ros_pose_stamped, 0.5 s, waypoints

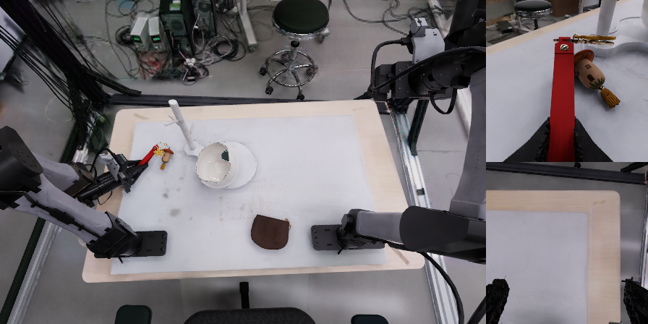R 275 -353 315, 47 1 -88, 0 -100 -1, 94. L 251 311 16, 61 -73 -29, -77 -64 0, 17. Camera -70 -19 737, 40 0 -92, -3 -100 -1
right_pose: {position: {x: 0.2753, y: -0.3532, z: 0.3153}, orientation: {x: -0.971, y: 0.000, z: -0.240, w: 0.003}}
right_gripper: {position: 0.0940}
left_pose: {position: {x: 0.2506, y: 0.3110, z: 0.0161}, orientation: {x: 0.729, y: -0.341, z: 0.538, w: 0.252}}
left_gripper: {position: 0.0166}

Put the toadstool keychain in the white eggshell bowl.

right_pose: {position: {x: 0.2752, y: -0.3531, z: 0.3153}, orientation: {x: -0.971, y: 0.000, z: -0.240, w: 0.003}}
left_pose: {position: {x: 0.2508, y: 0.3111, z: 0.0174}, orientation: {x: 0.732, y: -0.336, z: 0.534, w: 0.258}}
left_gripper: {position: 0.0141}
